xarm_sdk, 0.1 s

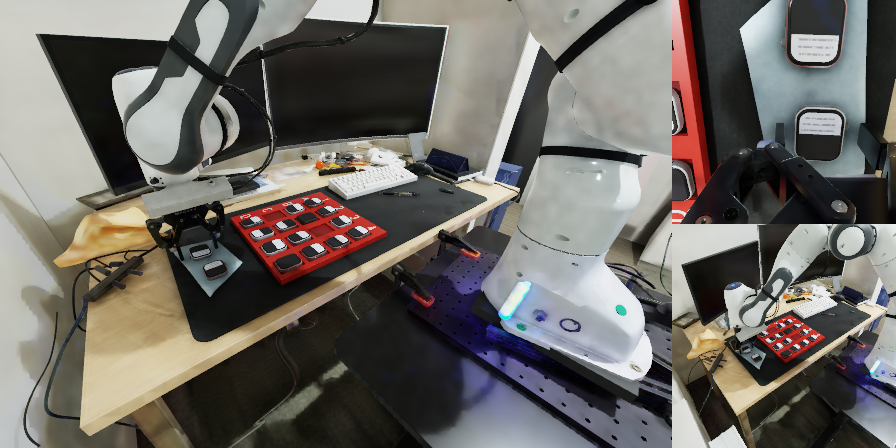R 544 366 16, -1 0 -100, 12 99 0, 66. Camera -3 475 368, 61 -60 -52, -70 -72 1
arm.set_servo_cartesian([543.8, 366.3, 15.6, -180.0, -0.4, 173.3])
arm.set_gripper_position(637)

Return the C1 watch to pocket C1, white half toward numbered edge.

arm.set_servo_cartesian([542.3, 364.6, 16.4, -179.9, -0.3, 173.3])
arm.set_gripper_position(640)
